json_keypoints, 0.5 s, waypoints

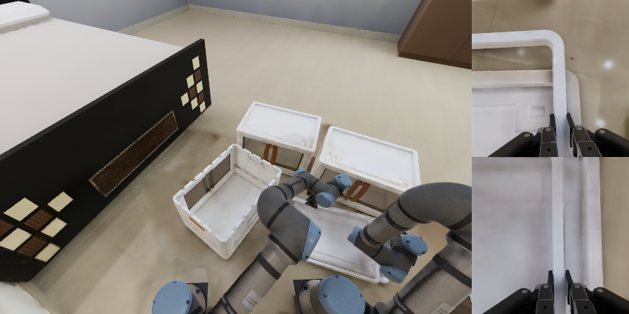R 223 -659 42, 20 -11 -97, -32 -94 4, 16. L 506 -387 42, 15 26 -95, 94 -33 6, 16. Camera -65 66 1138, 65 -2 -76, -3 -100 0
{"right": {"points": [199.2, -646.6, 159.0, 229.3, -642.3, 41.5, 217.4, -676.7, 42.8]}, "left": {"points": [488.2, -418.5, 156.4, 523.4, -392.6, 43.2, 489.5, -380.7, 41.1]}}

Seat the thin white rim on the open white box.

{"right": {"points": [204.5, -646.6, 257.7, 229.1, -644.5, 139.8, 224.1, -664.0, 140.1]}, "left": {"points": [474.3, -397.2, 256.1, 496.3, -362.7, 142.9, 477.0, -357.5, 142.5]}}
